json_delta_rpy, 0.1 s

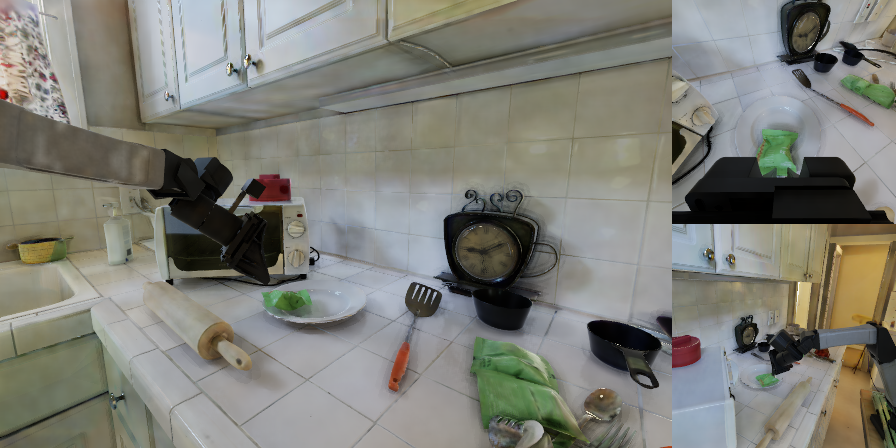R 509 -110 84, 46 -65 -60, -80 -60 3, 16. Camera 7 -393 280, 95 26 -17, 27 -96 -1

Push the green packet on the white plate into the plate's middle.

{"arm": {"position": {"x": 0.5, "y": 0.0, "z": -2.5}, "rotation": {"roll": 0.2, "pitch": 0.2, "yaw": -0.1}, "grip": 0.22}}
